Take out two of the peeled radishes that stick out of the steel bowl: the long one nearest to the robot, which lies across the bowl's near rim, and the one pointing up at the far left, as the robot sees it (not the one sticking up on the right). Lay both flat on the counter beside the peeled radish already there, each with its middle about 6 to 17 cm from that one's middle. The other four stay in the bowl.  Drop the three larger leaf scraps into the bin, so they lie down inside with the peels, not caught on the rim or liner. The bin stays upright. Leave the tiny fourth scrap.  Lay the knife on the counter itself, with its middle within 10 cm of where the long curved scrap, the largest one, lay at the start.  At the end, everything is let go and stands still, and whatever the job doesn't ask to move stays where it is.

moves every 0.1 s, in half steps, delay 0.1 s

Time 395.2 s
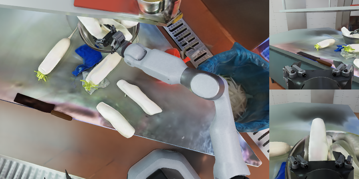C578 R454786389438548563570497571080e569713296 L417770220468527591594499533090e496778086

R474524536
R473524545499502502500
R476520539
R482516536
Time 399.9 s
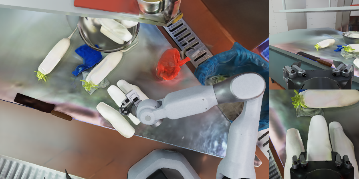C578 R488801297466591526574509566064e597700295 L417770220468527591594499533090e496778086

R497504501
R496496503
R495496502
R496496500
R496496500
R497496501
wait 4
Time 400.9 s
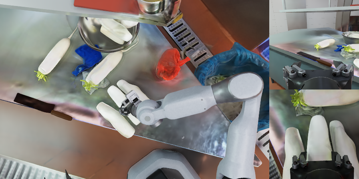C578 R487803297466591526574509566064e595702296 L417770220468527591594499533090e496778086

hold
R501512498502500496490
R501526498503502495490
R504534497503502495490
R505532498
R504524500e497526505
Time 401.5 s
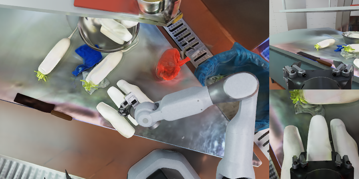C578 R487807296468591527575506566064e593703296 L417770220468527591594499533090e496778086

R504522500e500528504
R503512499499502497514
R503506499499500497509
R500502500500500500508
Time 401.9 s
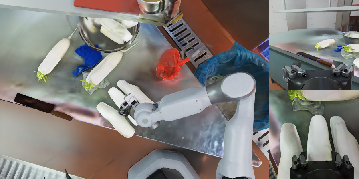C578 R487809297469591528575505566067e592706297 L417770220468527591594499533090e496778086

R505508498
R508508498
R506508497
R506506497
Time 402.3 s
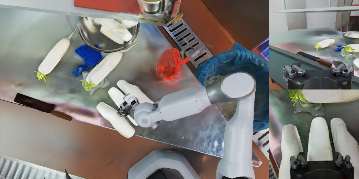C578 R487809297468591528575505566072e592706297 L417770220468527591594499533090e496778086

R504504497
R503504499
hold
hold
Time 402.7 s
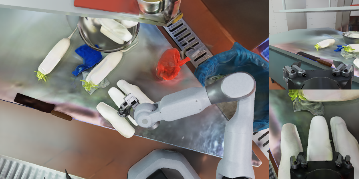C578 R487810297469591528575505566072e592706297 L417770220468527591594499533090e496778086

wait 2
R502478496
R505456496
R500420488
R499402481502496501500
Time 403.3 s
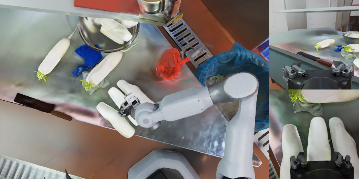C578 R489804296470591528575505565072e594704296 L417770220468527591594499533090e496778086

R479390459504492505500e510474494
R468392441506490506500e491480495
R450396420508486507500
R443398416510484508500
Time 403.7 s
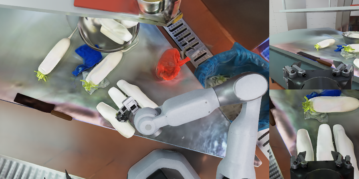C578 R485784287467590529573505568072e594698295 L417770220468527591594499533090e496778086

R432406417510482510500
R423412421510480510500e430480494
R402436430512476511489e415500497
R382458440513474514489
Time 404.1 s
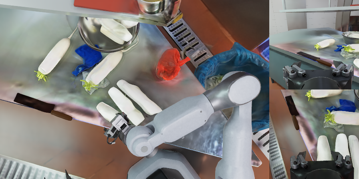C578 R471767271458585530563504578071e581691293 L417770220468527591594499533090e496778086

R375502466513474514484
R373528487511476513490
R389566514509480509490e434568505
R398582528509482509495e447578505
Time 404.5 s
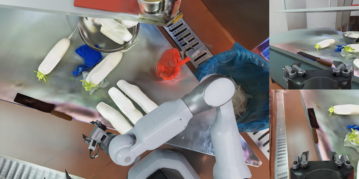C578 R446767265443577529547502588054e565695292 L417770220468527591594499533090e496778086

R415602542505486507500
R422604546503486506500
R429606554504490505500
R429606554504490505500
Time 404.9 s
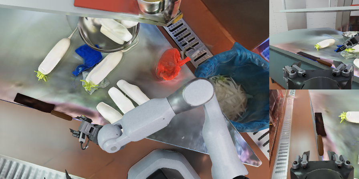C578 R427785273435572525537501593051e556710293 L417770220468527591594499533090e496778086

R438594541503494504500
R451580539502498501500
R463554521
R475538516e481534489
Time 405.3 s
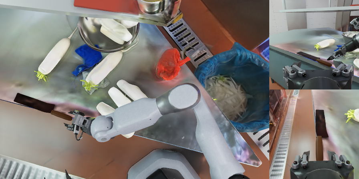C578 R416802280432570523532501595051e549720290 L417770220468527591594499533090e496778086

R484518507e491524495
R494508499
hold
hold
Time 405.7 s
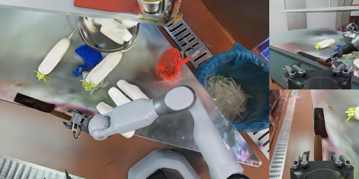C578 R414806282433570523533500594051e547724289 L417770220468527591594499533090e496778086

hold
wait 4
R491508504
R480518507
R476528510
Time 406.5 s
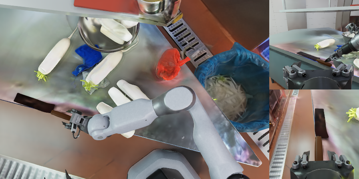C578 R412806282432570523532500595051e545724289 L417770220468527591594499533090e496778086

R477532513
R479528513500502500495
R483524511500502500495
R484520507
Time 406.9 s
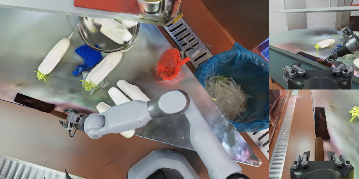C578 R407812283432570523532500595049e541727286 L417770220468527591594499533090e496778086

R484518507
R492512507500500500460
R500506504500500500460
R501502503500500500464
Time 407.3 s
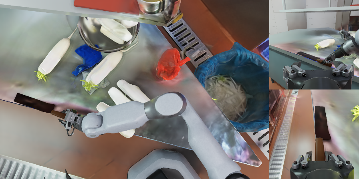C578 R405814284432570523532501595032e539729285 L417770220468527591594499533090e496778086

R502502501500500500474
R502502501500500500474
R502502501500500500474
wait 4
R500482500
R500460500
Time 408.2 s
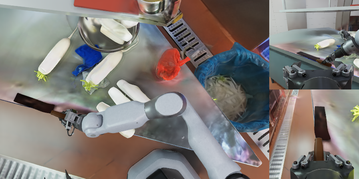C578 R405814284432570523532501595027e539728285 L417770220468527591594499533090e496778086

R507428499
R512402500501498503490
R546408500501492503490
R579422498501488503490
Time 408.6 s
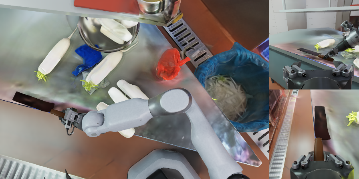C578 R409802284433570522531500595027e545722288 L417770220468527591594499533090e496778086

R609448496500484500490
R618458489499480502490
R626468492499480502490
R626470494502482501490
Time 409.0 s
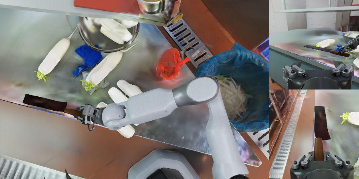C578 R431793285430570514521501598027e567713296 L417770220468527591594499533090e496778086

R626472492502482501490
R624474491499482502490
R625478496499482502490
R627478497500482500490e635470471
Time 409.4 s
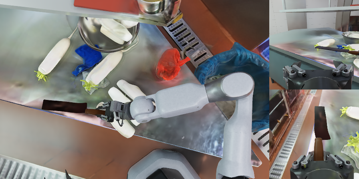C578 R457789285429570505508501600027e595709296 L417770220468527591594499533090e496778086

R627480497500482500490e634472460
R626480499502484501490
R627486501502484501490
R626486499499484502490
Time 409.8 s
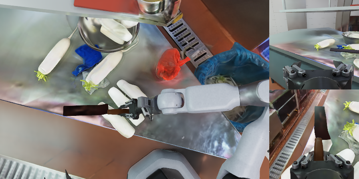C578 R484787284429571496495501600027e623706288 L417770220468527591594499533090e496778086

R624488502499484502490
R623490504501484503490
R625492505501484503490
R623492504499486502490
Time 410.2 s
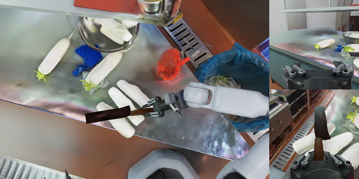C578 R511786284431571486482501598027e647713271 L417770220468527591594499533090e496778086

R622494506501486503490
R622494510501486503490
R624498511501486503490
R623500513501486503490
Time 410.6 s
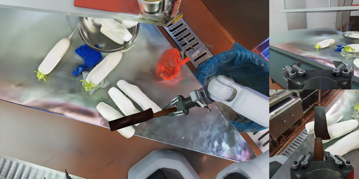C578 R537787283433571477470502595027e662725252 L417770220468527591594499533090e496778086

R623506513501486503490
R623510513502486501490
R603532511502490501490
R583552511502492501490
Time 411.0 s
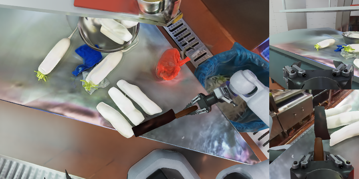C578 R562790284435570470459501591027e667731239 L417770220468527591594499533090e496778086

R550568505
R523574504e498468517
R506558501e496464523
R503540499
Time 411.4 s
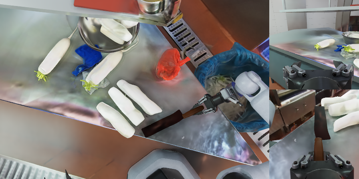C578 R571803284436570468456501590027e668729237 L417770220468527591594499533090e496778086

R498516504
R498504504
R497496505
R496496503
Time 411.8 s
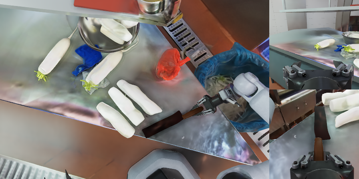C578 R571807284436570468456502590027e668727239 L417770220468527591594499533090e496778086

R496496503
R495496504
R496496503
R499498502
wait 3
R499512502502498501490
R500524500
R503530499502500501490
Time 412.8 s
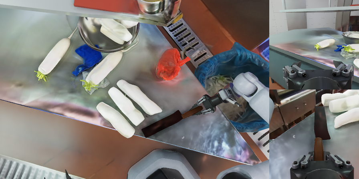C578 R571808285436570468456500590027e668727239 L417770220468527591594499533090e496778086

R504530497
R504526497
R502520496
R503512499501500498516
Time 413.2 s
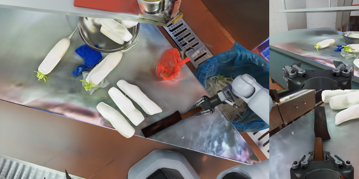C578 R571813285435570469456499590027e667726241 L417770220468527591594499533090e496778086

R503506499501500498516
R501502498500500500514e500490504
R504504497500500500505e500490504
R504504497
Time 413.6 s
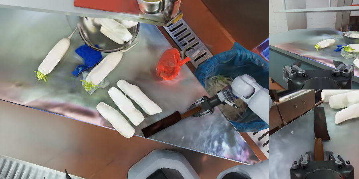C578 R571814285435570470456498590041e667725241 L417770220468527591594499533090e496778086

R503504499
hold
hold
hold
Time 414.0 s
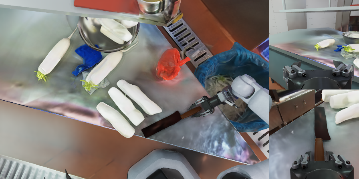C578 R571814284435570470456498590041e667725241 L417770220468527591594499533090e496778086

hold
hold
hold
R505480503
R512460507
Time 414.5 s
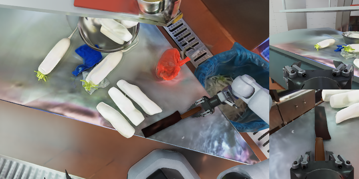C578 R571814284435570469456499590041e667725241 L417770220468527591594499533090e496778086

R519428511
R520404513
R515400515
R512408511e506488485
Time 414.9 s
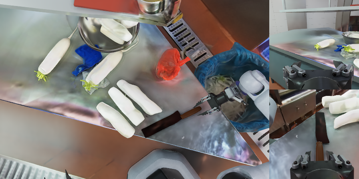C578 R576800286436570469456500590041e669726236 L417770220468527591594499533090e496778086

R508434507e504478493
R509458505
R505480498
R501492498
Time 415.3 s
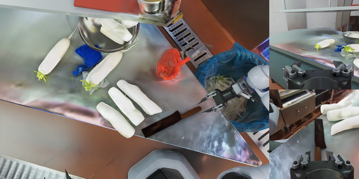C578 R577788288435570470456498590041e669724234 L417770220468527591594499533090e496778086

hold
hold
hold
hold
